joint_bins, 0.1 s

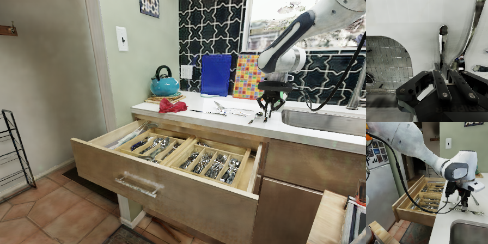R joints -53 12 13 -117 -4 131 35, 448 -391 20, 2 -3 -100, 96 29 1, 17. Camera 137 522 298, 67 -66 -34, -70 -71 0

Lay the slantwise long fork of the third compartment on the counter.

128 128 128 128 128 128 128 49
